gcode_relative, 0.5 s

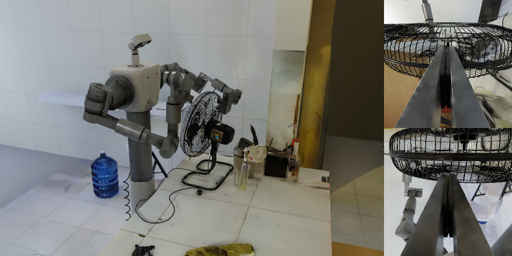R 326 -16 500, 4 82 -58, -25 -55 -80, 0. L 372 399 353, -19 -97 -12, -16 15 -97, 0. Camera 941 -1678 998, -32 88 -34, 94 34 0

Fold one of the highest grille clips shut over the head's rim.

T1 G91 G1 X2.2 Y7.6 Z-5.6 A-0.7 B0.6 C-0.7 S0.0
T2 G91 G1 X0.8 Y-9.0 Z-2.9 A-0.1 B0.0 C-0.1 S0.0
